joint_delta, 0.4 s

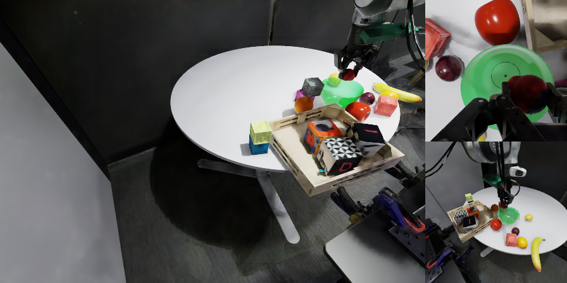R joints -16 24 0 -117 -2 139 7, 566 -164 153, -3 -2 -100, 35 94 -3, 44. Camera 144 540 546, 66 -25 -71, -43 -90 -8

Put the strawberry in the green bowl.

R466607506522515600450460
